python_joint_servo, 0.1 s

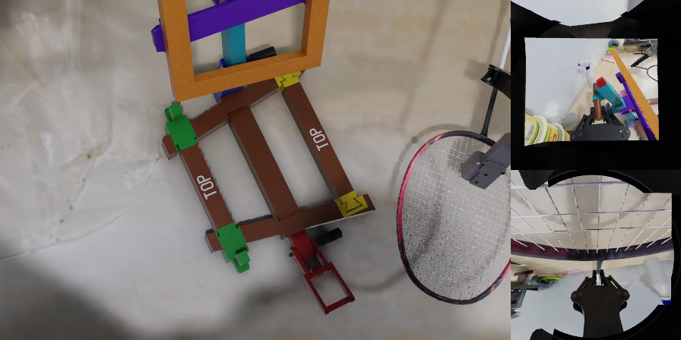R joints 82 57 -104 -99 -54 -5 56, 536 -319 86, 60 -20 -78, 33 94 1, 9. L joints -85 56 88 -72 -66 7 -46, 602 176 278, 46 -80 -38, -88 -44 -15, 17. Camera 178 198 848, 24 -18 -96, 1 -98 18
right.servo_j([1.429, 1.001, -1.822, -1.729, -0.951, -0.094, 0.980])
right.gripper.move(0.009)
left.servo_j([-1.488, 0.970, 1.542, -1.257, -1.152, 0.127, -0.809])
left.gripper.move(0.017)

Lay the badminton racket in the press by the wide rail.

right.servo_j([1.403, 0.869, -1.788, -1.732, -0.877, 0.084, 1.183])
right.gripper.move(0.000)
left.gripper.move(0.002)
